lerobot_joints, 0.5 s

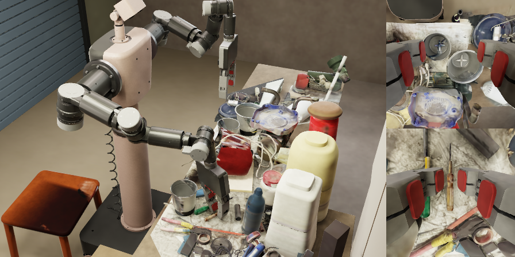R joints -12 80 31 -20 65 82 -50, 530 -276 13, 11 12 -99, 82 -58 2, 30. L joints -165 -108 123 -76 -44 144 119, 390 278 254, -1 6 -100, 6 100 6, 100. Camera 883 -1532 1310, -29 77 -56, 94 35 0
{"right_j1.pos": -11.7, "right_j2.pos": 80.4, "right_j3.pos": 31.3, "right_j4.pos": -19.7, "right_j5.pos": 64.9, "right_j6.pos": 81.6, "right_j7.pos": -49.7, "right_grip.pos": 28, "left_j1.pos": -165.4, "left_j2.pos": -107.9, "left_j3.pos": 122.7, "left_j4.pos": -75.8, "left_j5.pos": -44.0, "left_j6.pos": 143.7, "left_j7.pos": 118.8, "left_grip.pos": 95}

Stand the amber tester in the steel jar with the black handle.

{"right_j1.pos": -12.0, "right_j2.pos": 80.4, "right_j3.pos": 31.3, "right_j4.pos": -19.5, "right_j5.pos": 64.8, "right_j6.pos": 81.2, "right_j7.pos": -49.9, "right_grip.pos": 16, "left_j1.pos": -165.4, "left_j2.pos": -107.9, "left_j3.pos": 122.7, "left_j4.pos": -75.8, "left_j5.pos": -44.0, "left_j6.pos": 143.7, "left_j7.pos": 118.8, "left_grip.pos": 95}
